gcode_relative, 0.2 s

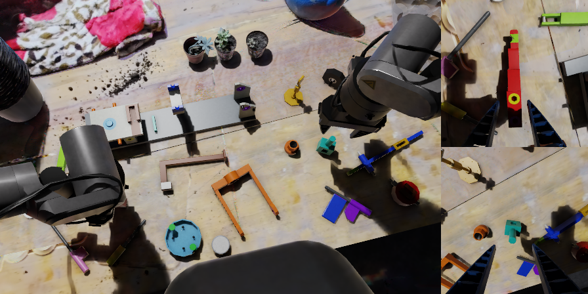R 356 -309 109, 0 0 -100, -36 -93 0, 55. L 330 205 51, 7 25 -97, 97 -25 0, 41. Camera 144 -7 841, 30 -6 -95, -21 -98 0

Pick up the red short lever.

T1 G91 G1 X0.0 Y0.0 Z0.0 A0.0 B0.0 C0.0 S54.2
T2 G91 G1 X0.7 Y1.9 Z-8.4 A0.0 B0.0 C0.0 S39.9
